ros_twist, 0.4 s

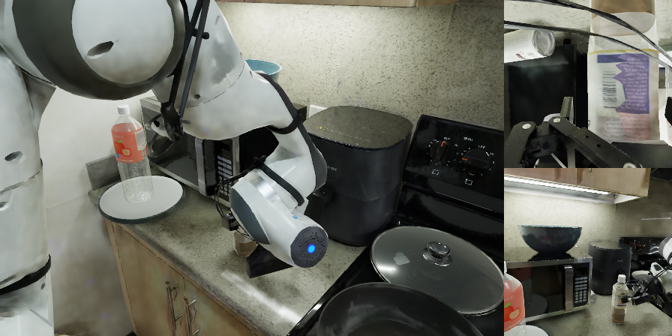R 542 116 126, 50 77 -39, -84 54 0, 88. Camera -13 -332 618, 70 54 -46, 61 -79 0

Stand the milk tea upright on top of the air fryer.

twist: {linear: {x: 0.000, y: 0.001, z: 0.000}, angular: {x: 0.00, y: 0.00, z: 0.00}}
gripper: {position: 0.088}
